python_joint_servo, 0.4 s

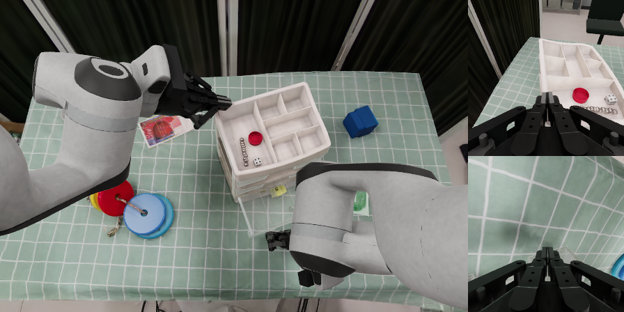R joints -53 15 69 -162 107 167 22, 297 -118 36, 15 49 -86, -37 83 41, 1. L joints -26 -2 13 -138 -84 136 79, 521 24 263, 29 -77 -56, -94 -35 0, 1. Camera 168 -31 847, 38 3 -93, 9 -100 1
right.servo_j([-0.931, 0.266, 1.202, -2.834, 1.869, 2.916, 0.386])
right.gripper.move(0.001)
left.servo_j([-0.449, -0.037, 0.233, -2.413, -1.464, 2.372, 1.372])
left.gripper.move(0.001)

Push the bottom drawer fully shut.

right.servo_j([-0.649, 0.394, 0.934, -2.618, 2.162, 2.942, 0.075])
right.gripper.move(0.000)
left.servo_j([-0.451, -0.029, 0.231, -2.417, -1.463, 2.378, 1.373])
left.gripper.move(0.000)
